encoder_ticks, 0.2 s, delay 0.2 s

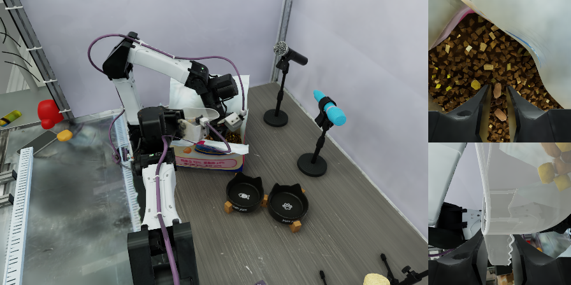R joints 81 71 55 5 20 85, 84 117 315, 46 87 -19, 4 -23 -97, 26. L joints -24 85 62 -42 22 38, 274 133 120, 19 -50 -84, -92 -39 2, 16. Camera 8 -529 843, 24 65 -72, 94 -34 0
2974,2861,2670,2107,2271,3017,26,1772,3013,2749,1570,2297,2476,16

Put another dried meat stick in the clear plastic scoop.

2974,2861,2670,2107,2271,3017,0,1772,3016,2733,1593,2296,2476,16
